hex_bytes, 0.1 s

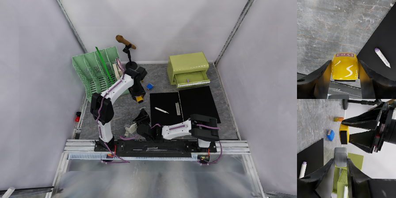R -68 803 359, -45 26 85, -7 -96 25, 21. L -96 819 474, -6 99 15, 90 -1 43, 42. Camera 948, -3 87 49, 100 3 0

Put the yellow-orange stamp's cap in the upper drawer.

80A8007F77FE8097F6FFF8047FC8028057F37FFFFF
